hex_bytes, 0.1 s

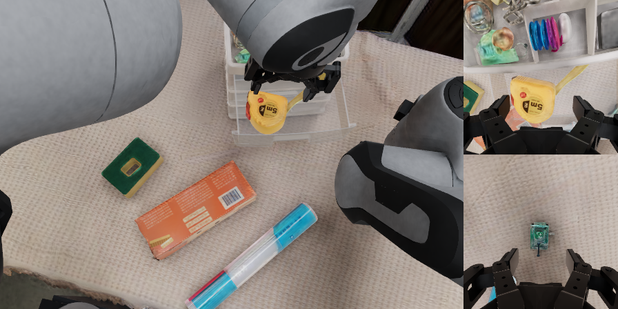R 266 743 209, 0 100 0, 85 0 -53, 61. L 85 642 341, -15 99 0, 98 15 -9, 79. Camera 843, 0 94 33, 100 0 0

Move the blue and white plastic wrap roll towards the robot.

80080080080080080048E7857B77E07BC818846114
